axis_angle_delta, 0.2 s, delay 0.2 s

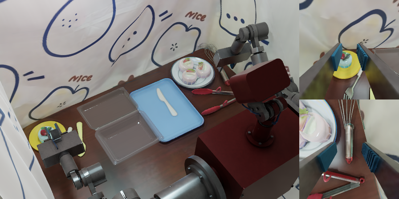R 524 -402 74, 31 -16 -94, -29 -95 6, 50. L 574 401 131, 96 -7 -25, -7 -100 0, 30. Camera -305 516 1274, 54 -34 -77, -53 -85 0

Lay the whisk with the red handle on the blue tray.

right position: 2.4 -1.0 -5.0; rotation: -0.13 -0.04 0.99 1.8; gripper: 4.9
left position: 0.0 0.0 0.0; gripper: 3.0
